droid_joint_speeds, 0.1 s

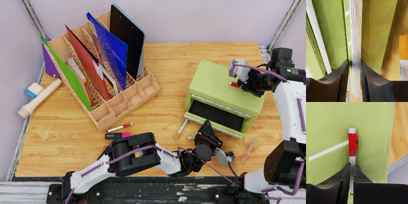R joints -10 84 80 -57 -28 -75, 353 -321 211, 50 39 -78, 85 -38 36, 9. L joints -77 138 75 53 -42 82, 262 -201 72, 82 -56 -14, -13 6 -99, 18. Camera -167 7 972, 51 1 -86, 2 -100 -1

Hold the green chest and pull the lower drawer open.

[0.02, -0.01, -0.01, 0.01, 0.01, 0.02, 1.00, -0.06, -0.08, -0.11, -0.03, -0.07, -0.07, 1.00]
